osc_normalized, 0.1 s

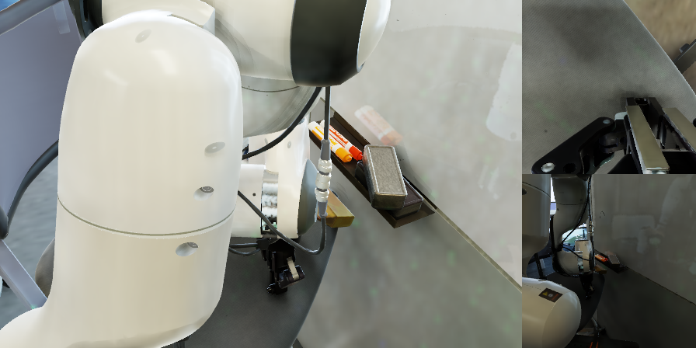R 430 21 -20, -3 -3 -100, -70 -71 4, 16. Camera -151 -167 765, 70 27 -66, 36 -93 0

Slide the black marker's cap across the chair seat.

[0.000, 0.000, 0.000, -0.003, 0.002, 0.006, 1.00]
